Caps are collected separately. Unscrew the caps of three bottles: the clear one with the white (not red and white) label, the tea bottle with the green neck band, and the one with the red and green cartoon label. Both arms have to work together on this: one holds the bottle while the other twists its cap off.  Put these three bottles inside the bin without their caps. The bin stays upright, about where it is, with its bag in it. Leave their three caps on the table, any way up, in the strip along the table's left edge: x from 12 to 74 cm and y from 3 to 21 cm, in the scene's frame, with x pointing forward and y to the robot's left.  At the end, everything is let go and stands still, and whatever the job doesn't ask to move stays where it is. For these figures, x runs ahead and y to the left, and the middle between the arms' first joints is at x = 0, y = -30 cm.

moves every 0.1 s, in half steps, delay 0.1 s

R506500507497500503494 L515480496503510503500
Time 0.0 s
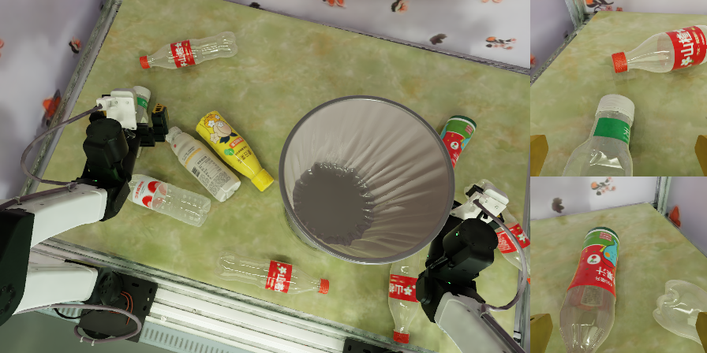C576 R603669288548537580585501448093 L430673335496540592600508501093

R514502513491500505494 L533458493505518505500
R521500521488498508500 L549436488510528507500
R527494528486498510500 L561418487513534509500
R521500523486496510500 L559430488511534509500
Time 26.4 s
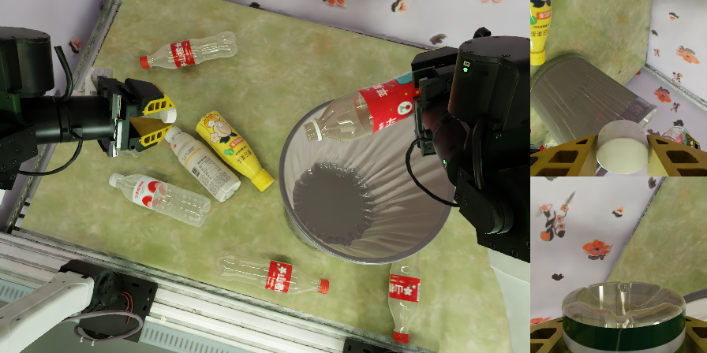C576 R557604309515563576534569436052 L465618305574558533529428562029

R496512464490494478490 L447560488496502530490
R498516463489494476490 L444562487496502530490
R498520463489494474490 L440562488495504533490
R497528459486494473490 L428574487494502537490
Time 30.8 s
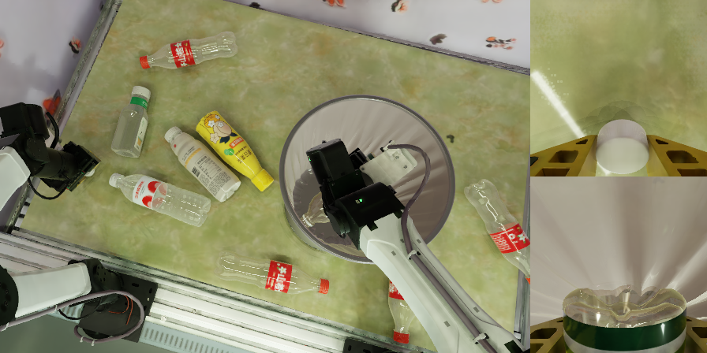C576 R555665296550571549564509423052 L400689302499598518566487574029

R499510496494498493490 L493514483489504505490
R501504496 L497508488493502504490
R503502497 L498504492
L501502496
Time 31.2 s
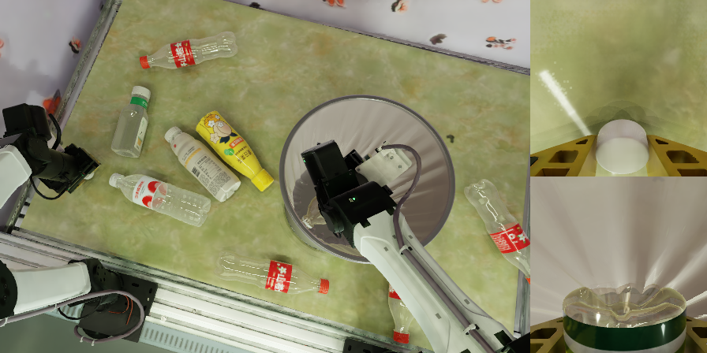C576 R555666295551571549564506424052 L399690301497599514568492573029

L501502498
L503502497
L503502497
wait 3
R500500500501500502522 L502498499499500498518
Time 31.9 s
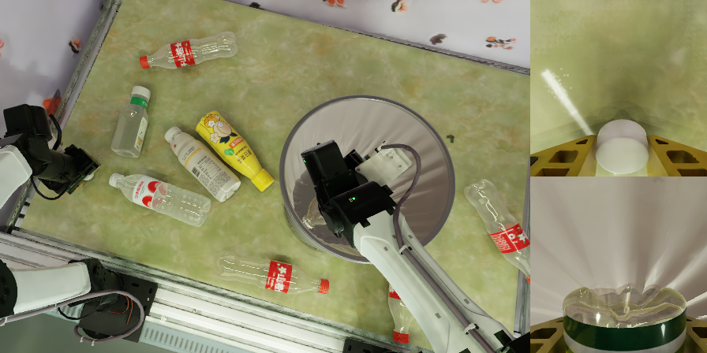C576 R555666295552571549565505424052 L399691300496599513568493573029

R500500500501500502522 L502500499499500498518
R499500498500500500516 L502498499500500500515
hold
hold
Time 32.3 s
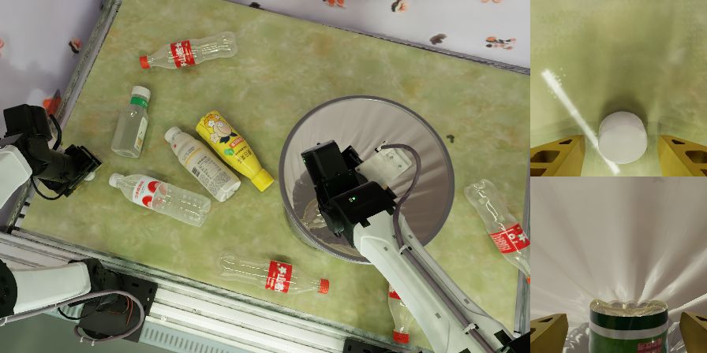C576 R555666295552571549565505424072 L399691300496599513568493573046

hold
R494470493 L500470500
R490440486 L500442500
R477400492504488505500 L508410521500510500500
R469364502511476509500 L516386549504522501500
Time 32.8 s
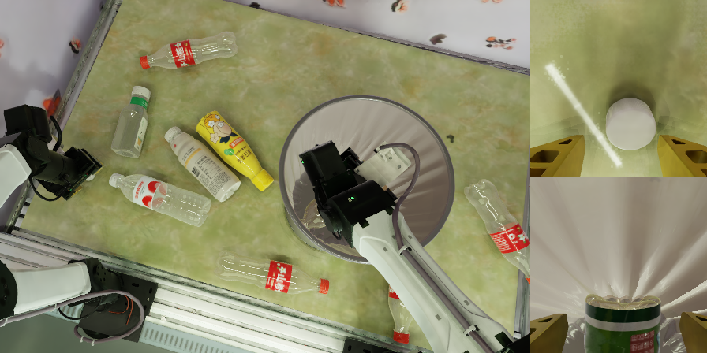C576 R554664294552571547566502425072 L400689298498600509568495574046

R464360506516464512500 L527398567502534501500
R459370510514454513500 L541426565496544501500
R462416506507462510500 L533464536491534498500
R456428513509458510500 L531480537489534499519
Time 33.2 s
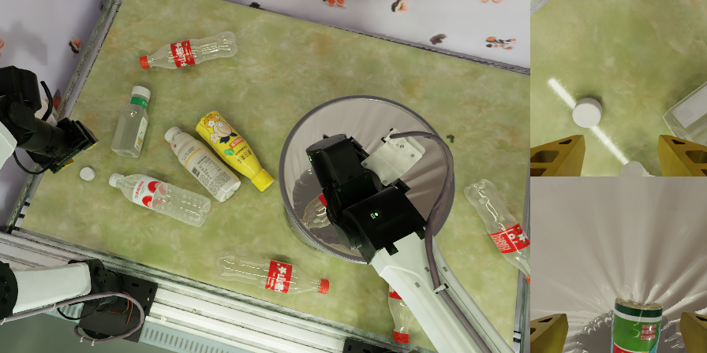C576 R551647295543569558575507435072 L403674309498599513578494562046

R448426515512452511500 L534478547489538499519
R439410519518446514500 L543474573494546500510
R434396525524442518500 L550474581496550501500
R431394528526440518500 L550480575496550499500
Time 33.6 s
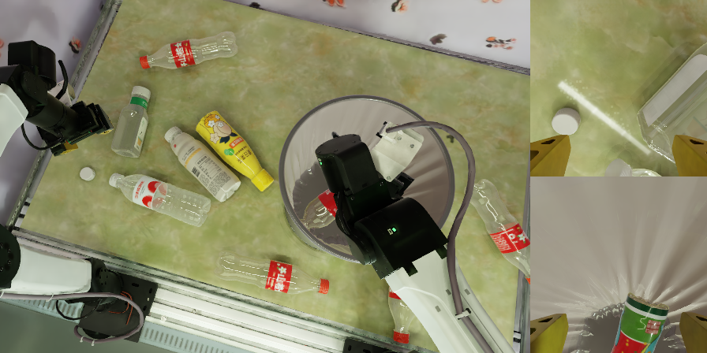C576 R547641295532570564587506451072 L409673317500600507589497546065

R430392530528440519500 L547482572494550500500
R430388532531440520500 L547484570494552500500
R430384530533440520500 L548486567494552500500
R447398525530454518500 L535490544496538499500
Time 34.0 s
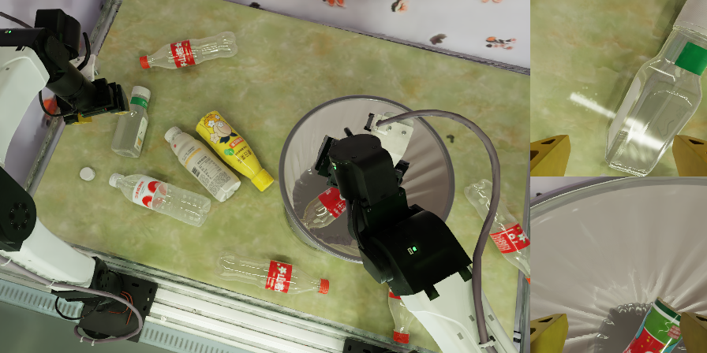C576 R539634297511568572596510475072 L416671330501600504597499522065

R451398524530458518500 L531492537496534499500
R454400521530460518500 L528492532494530500500
R455396523531462520500 L530492541496530499500
R462400519531468520500 L528494532498526499500
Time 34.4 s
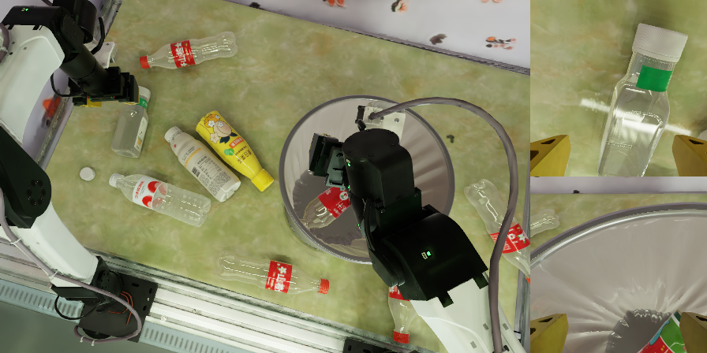C576 R534629299497566575599512493072 L421671336501600502600499506065

R463402517531470520520 L523494523498522499500
R467406516530474518520 L520494519498520499500
R469404515530476518511 L519494524500518500500
R471402514530478518500 L519496522500518500500
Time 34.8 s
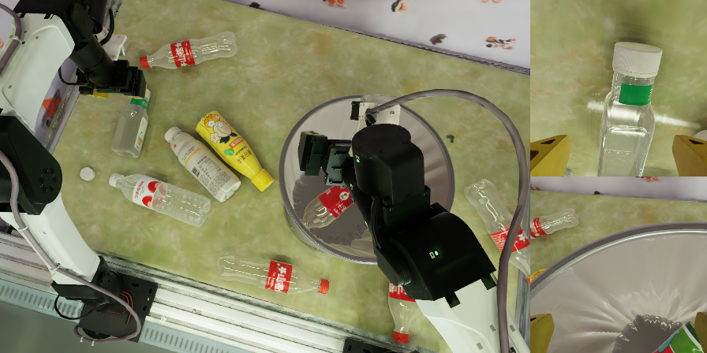C576 R531627300488565575599514504092 L424671340501600500600499496065

R473402516531478520500 L518496520498516501500
R475404515528480519500 L516496520498514501500
R475406513528480519500 L516496520500514500500
R477408513528482519500 L512498513500512500500
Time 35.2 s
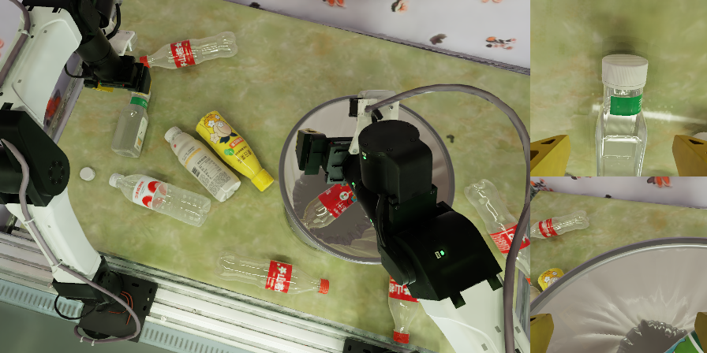C576 R529624301482563576598515510092 L426671343501600500599499489065

R478418510526486518500 L509496510500508500500
R484420511526488518500 L507496509
R484420511525490516500 L505496509
R486422510523490516500 L505498509
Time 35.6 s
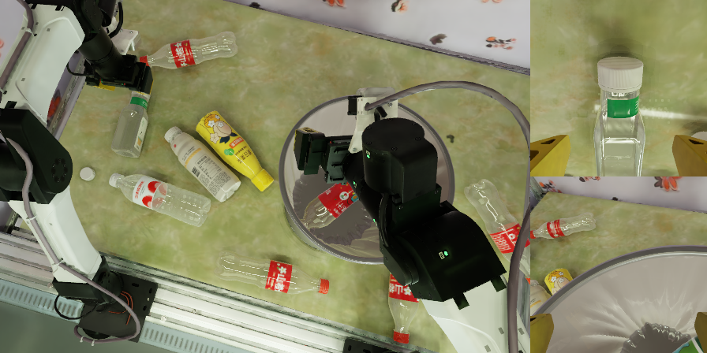C576 R528623301480562576598516513092 L427671343501600499599499486065

R486422510523492516500 L507498509
R488428510523494516500 L506498507
R489446505518494512500 L503498503
R493468504510496507500
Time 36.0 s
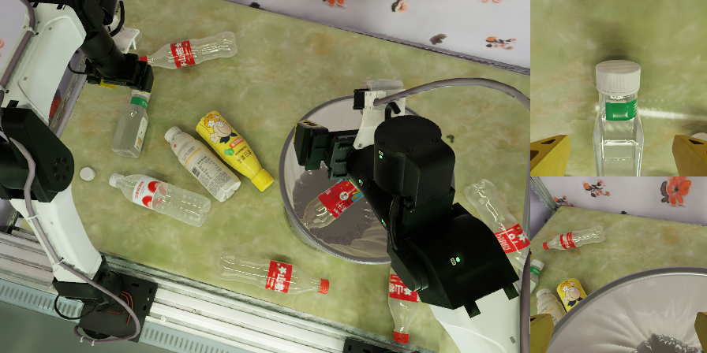C576 R527616302474555579596520518092 L427670344501600499599499485065

R497488505
hold
R501506502
R501508502
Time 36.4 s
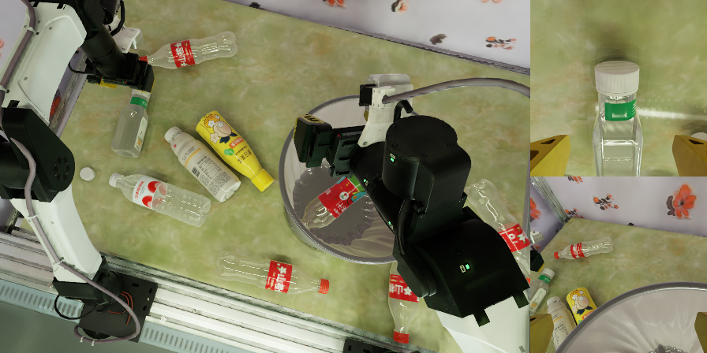C576 R526612302472551581596522520092 L428670344501600499599499484065

R500508500
R501508502
R500508500
R500506500
R500506500
R501506502
R501506502
R500506500
R500506500
R500506500
R500506500
R498506501
R498506501
R500506500 L499522498
R500504500 L497544497
L495564495
L493568498
